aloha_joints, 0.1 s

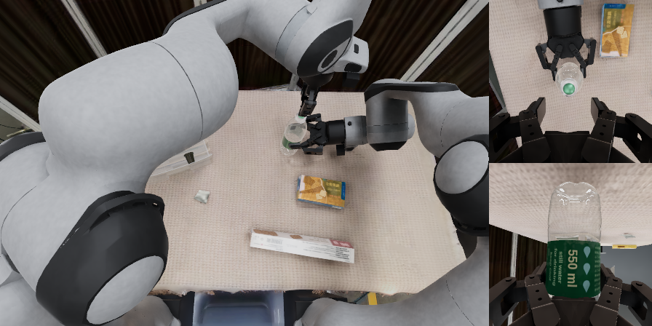R joints -32 38 18 -116 63 108 -14, 545 -172 102, 5 95 -31, -100 5 0, 57. L joints -16 28 -27 -85 13 110 10, 546 -168 289, 0 -1 -100, -99 16 0, 55. Camera 148 -13 858, 37 0 -93, 1 -100 1
[-0.280, 0.489, -0.472, -1.478, 0.226, 1.913, 0.167, 0.65, -0.555, 0.666, 0.312, -2.016, 1.094, 1.885, -0.242, 0.67]

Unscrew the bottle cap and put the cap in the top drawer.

[-0.286, 0.508, -0.466, -1.507, 0.236, 1.960, 0.157, 0.65, -0.555, 0.666, 0.312, -2.016, 1.094, 1.885, -0.242, 0.50]
